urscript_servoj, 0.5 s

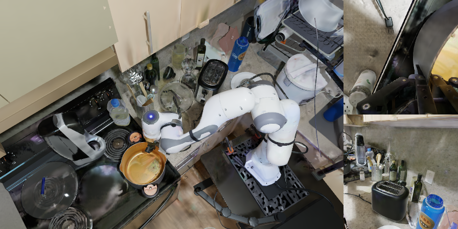R joints 42 18 20 -110 -6 128 28, 304 543 119, -2 3 -100, -58 82 4, 4. Camera -120 665 1344, 40 -22 -89, -47 -88 1
servoj([0.7314, 0.3070, 0.3429, -1.9119, -0.1009, 2.2264, 0.4834])
rq_move(242)

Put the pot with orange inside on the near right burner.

servoj([0.7422, 0.3364, 0.3431, -1.9108, -0.1250, 2.2451, 0.4847])
rq_move(255)
